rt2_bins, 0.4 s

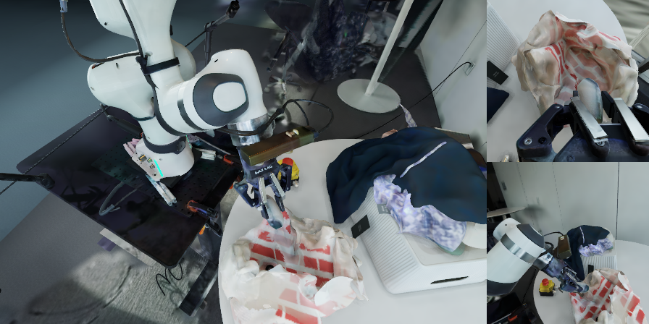R 406 -87 201, 50 -32 -81, -53 -85 0, 39. Camera 490 -368 696, -33 57 -75, 87 50 0

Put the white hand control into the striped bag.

0 142 109 102 128 128 94 254
